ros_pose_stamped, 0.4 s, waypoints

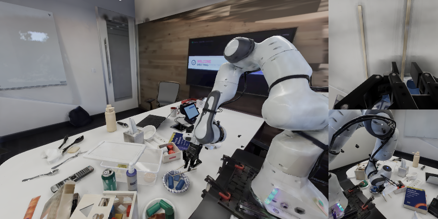R 379 -25 53, 8 28 -96, -98 21 -2, 26. Camera 78 553 654, 62 -71 -34, -75 -67 3
pose: {position: {x: 0.3788, y: -0.0246, z: 0.0529}, orientation: {x: -0.622, y: 0.769, z: 0.086, w: 0.121}}
gripper: {position: 0.0256}

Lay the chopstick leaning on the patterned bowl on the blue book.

pose: {position: {x: 0.3770, y: -0.0268, z: 0.0353}, orientation: {x: -0.621, y: 0.771, z: 0.088, w: 0.107}}
gripper: {position: 0.0250}
